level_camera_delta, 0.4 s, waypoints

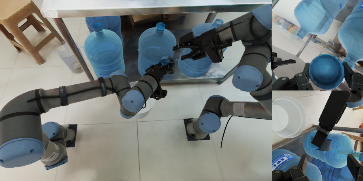R 193 514 429, -70 70 11, -69 -71 14, 68. L 150 569 420, 54 29 79, -75 58 30, 57. Camera 1181, 0 90 43, 100 0 0

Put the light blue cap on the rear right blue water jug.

R512516487489513518499 L500500500500500500484
